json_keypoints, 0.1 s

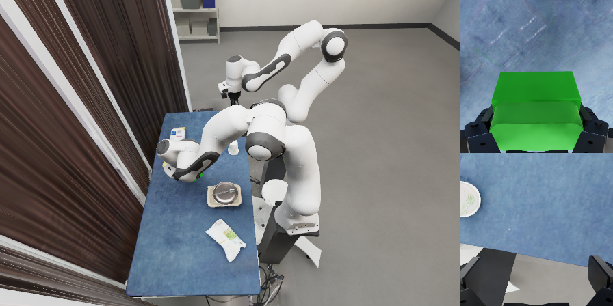R 316 -333 221, 0 0 -100, 31 -95 0, 85. L 508 71 114, -24 -25 -94, 73 -68 0, 59. Camera 265 714 1116, 5 -62 -78, -100 -7 -1
{"right": {"points": [316.1, -332.6, 341.2, 299.5, -283.1, 221.2, 331.8, -382.7, 221.3]}, "left": {"points": [536.0, 101.0, 226.5, 536.2, 44.1, 113.8, 478.9, 97.8, 113.9]}}

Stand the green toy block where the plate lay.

{"right": {"points": [316.2, -332.6, 341.3, 299.5, -283.1, 221.2, 331.9, -382.6, 221.4]}, "left": {"points": [547.2, 38.6, 220.4, 532.4, -4.5, 107.8, 504.4, 21.7, 107.9]}}
